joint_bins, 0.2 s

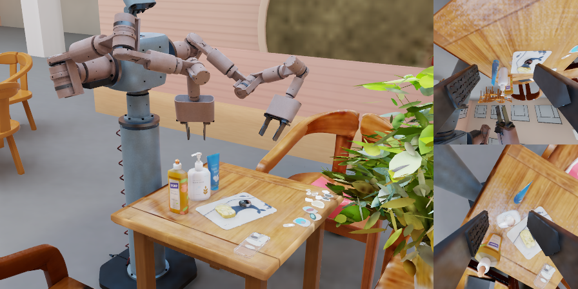R joints 17 91 -24 -71 133 63 -62, 356 -50 275, -17 29 -94, 87 50 0, 57. L joints -143 -81 110 -60 -62 109 -97, 515 270 218, -20 -57 -80, 94 -34 1, 82. Camera 1412 -1486 888, -52 78 -34, 83 56 0

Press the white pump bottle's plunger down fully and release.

125 129 127 130 127 127 127 91 128 128 128 128 128 128 128 255
